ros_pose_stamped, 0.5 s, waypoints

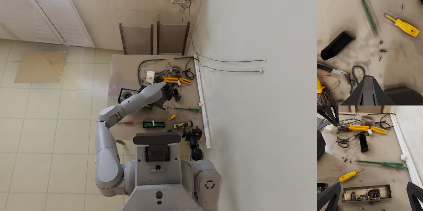R 297 -247 247, 92 1 -40, 1 -100 0, 89. L 557 -110 197, -1 -25 -97, -87 48 -12, 12. Camera 72 9 1413, 33 -2 -95, -2 -100 1
right_pose: {position: {x: 0.2969, y: -0.2473, z: 0.2465}, orientation: {x: -0.837, y: -0.006, z: -0.547, w: 0.002}}
right_gripper: {position: 0.0891}
left_pose: {position: {x: 0.5566, y: -0.1100, z: 0.1974}, orientation: {x: 0.498, y: -0.858, z: 0.105, w: 0.065}}
left_gripper: {position: 0.0116}

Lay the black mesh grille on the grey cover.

right_pose: {position: {x: 0.2970, y: -0.2472, z: 0.2464}, orientation: {x: -0.837, y: -0.007, z: -0.547, w: 0.002}}
left_pose: {position: {x: 0.6042, y: 0.0099, z: 0.2023}, orientation: {x: 0.596, y: -0.792, z: 0.106, w: 0.074}}
left_gripper: {position: 0.0000}
